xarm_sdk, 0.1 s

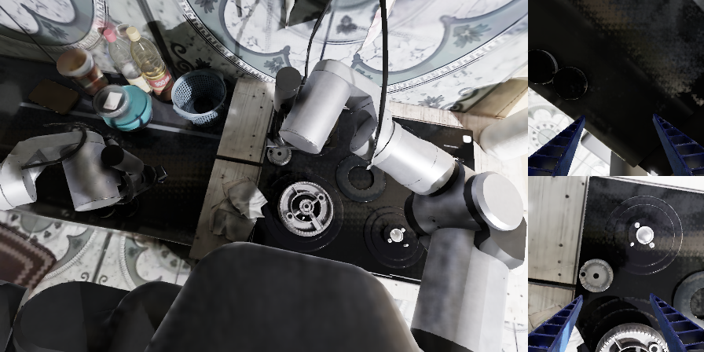R 429 -29 199, 29 5 -96, 17 -98 0, 88. L 267 349 116, 18 16 -97, 68 -74 0, 85. Camera 139 -1 800, 31 6 -95, 19 -98 0
right.set_servo_cartesian([429.3, -29.4, 198.5, -179.9, -17.1, 10.0])
right.set_gripper_position(719)
left.set_servo_cartesian([267.4, 348.6, 116.4, 179.9, -13.7, 42.6])
left.set_gripper_position(703)

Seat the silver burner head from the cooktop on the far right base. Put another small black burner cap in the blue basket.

right.set_servo_cartesian([429.0, -7.0, 187.8, -179.9, -14.2, 9.9])
right.set_gripper_position(709)
left.set_servo_cartesian([247.4, 378.7, 108.3, 179.9, -13.0, 48.5])
left.set_gripper_position(705)
